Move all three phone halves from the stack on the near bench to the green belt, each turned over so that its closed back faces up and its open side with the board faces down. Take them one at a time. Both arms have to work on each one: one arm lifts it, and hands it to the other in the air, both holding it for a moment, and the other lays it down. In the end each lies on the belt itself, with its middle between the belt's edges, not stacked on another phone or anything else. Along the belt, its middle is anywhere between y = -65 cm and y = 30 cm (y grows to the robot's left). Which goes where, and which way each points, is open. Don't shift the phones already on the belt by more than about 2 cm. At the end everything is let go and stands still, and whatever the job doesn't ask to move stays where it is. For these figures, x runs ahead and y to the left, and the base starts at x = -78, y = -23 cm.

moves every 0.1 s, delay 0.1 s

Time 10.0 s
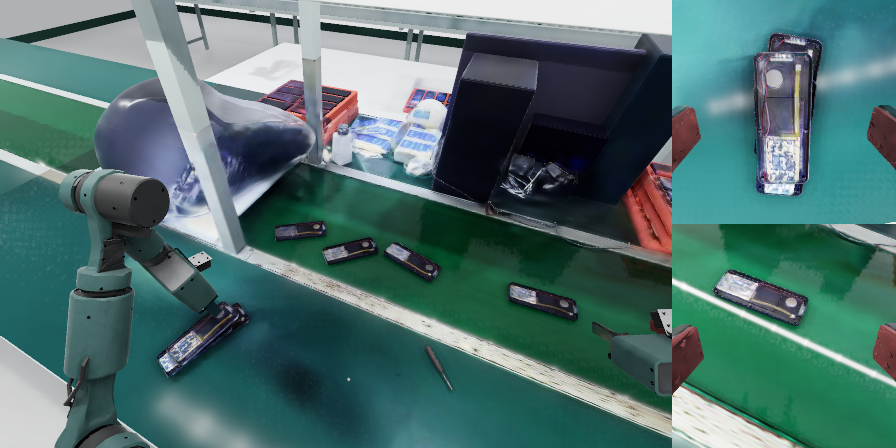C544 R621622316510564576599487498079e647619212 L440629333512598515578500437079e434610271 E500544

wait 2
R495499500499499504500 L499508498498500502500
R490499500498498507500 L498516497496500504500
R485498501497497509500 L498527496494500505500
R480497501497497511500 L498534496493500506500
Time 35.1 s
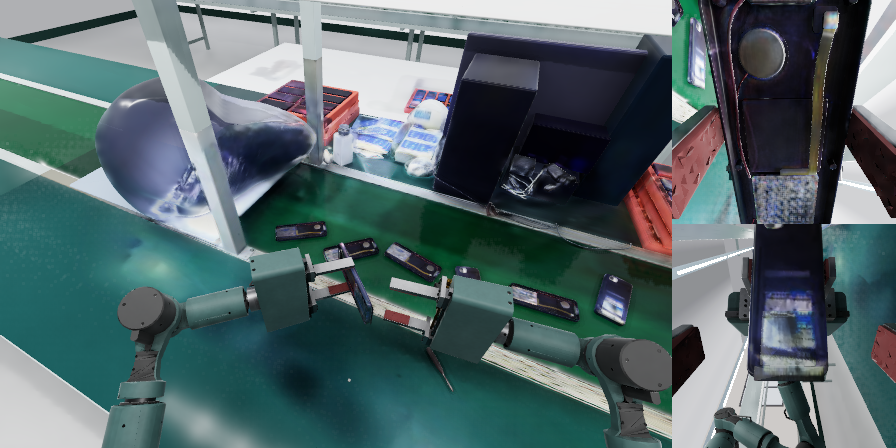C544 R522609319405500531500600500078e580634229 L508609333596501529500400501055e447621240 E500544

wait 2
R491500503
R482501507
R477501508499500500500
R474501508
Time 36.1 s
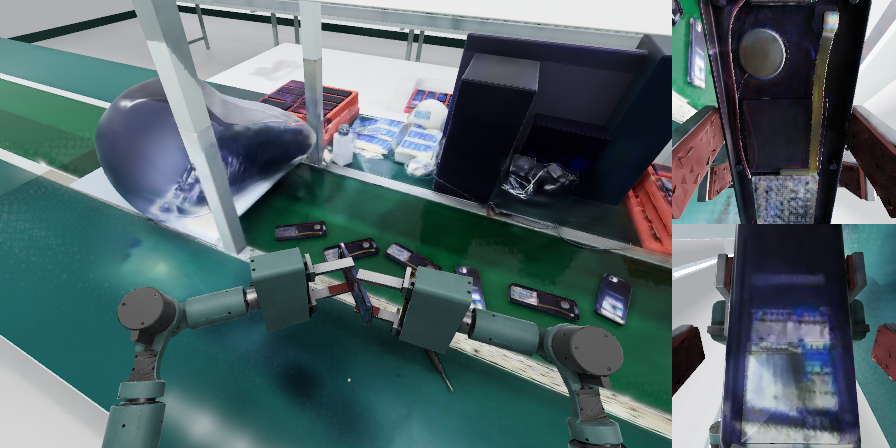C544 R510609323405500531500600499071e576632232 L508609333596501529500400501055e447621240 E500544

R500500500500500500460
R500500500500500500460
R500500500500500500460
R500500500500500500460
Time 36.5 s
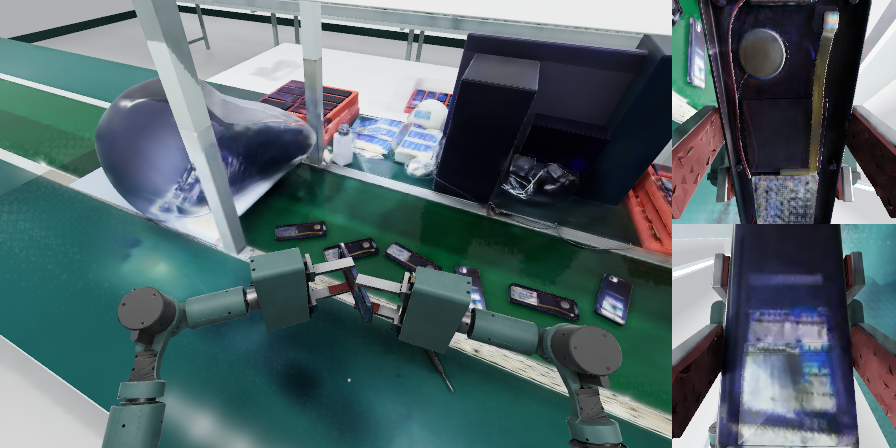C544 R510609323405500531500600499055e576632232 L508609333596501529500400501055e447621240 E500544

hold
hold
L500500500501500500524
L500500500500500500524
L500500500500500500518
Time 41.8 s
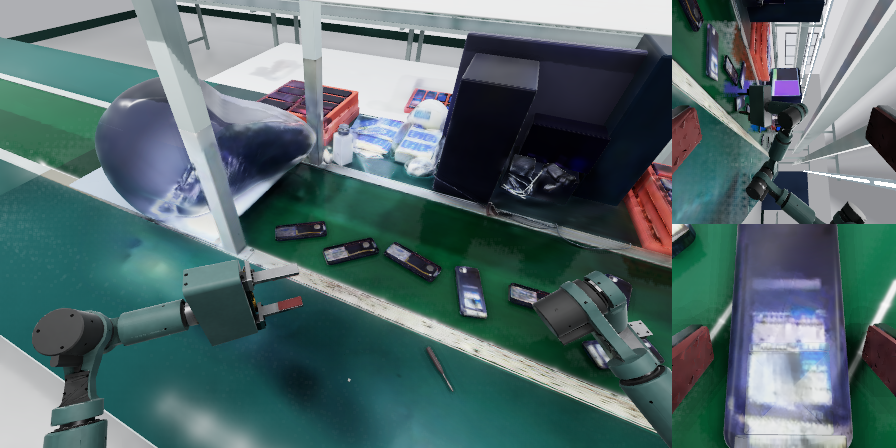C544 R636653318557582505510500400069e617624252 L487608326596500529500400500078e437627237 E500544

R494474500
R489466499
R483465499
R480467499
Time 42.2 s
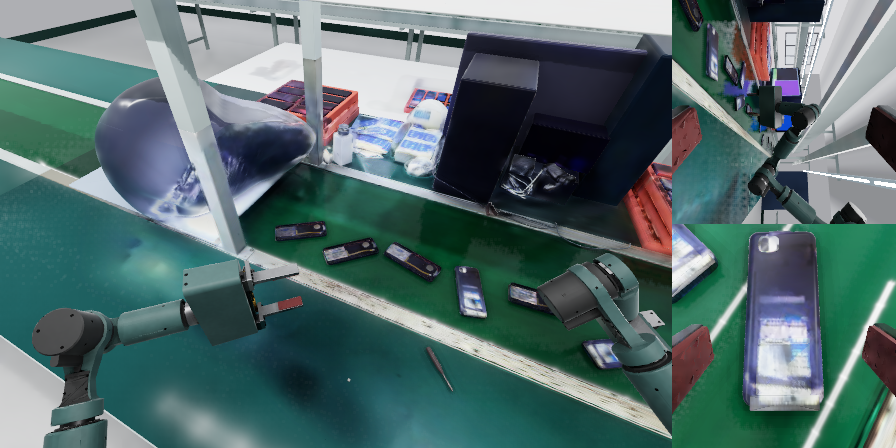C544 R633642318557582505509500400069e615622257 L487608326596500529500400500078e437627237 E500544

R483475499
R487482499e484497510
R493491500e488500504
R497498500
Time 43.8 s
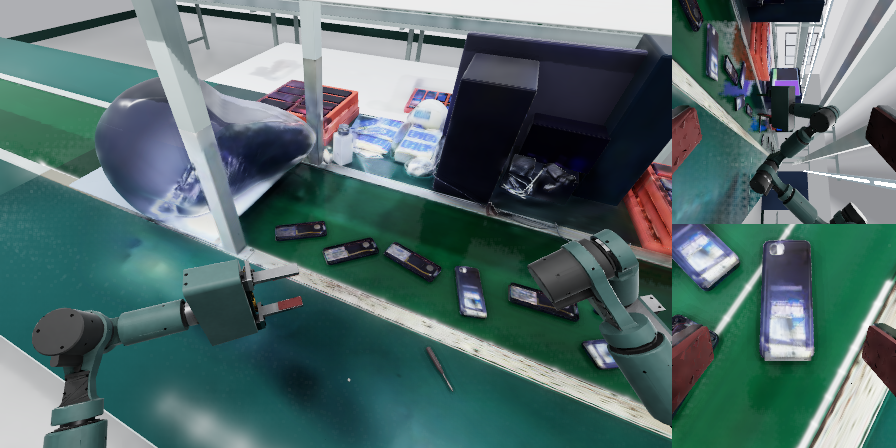C544 R626632318557582506510500401069e609619262 L487608326596500529500400500078e437627237 E500544

done
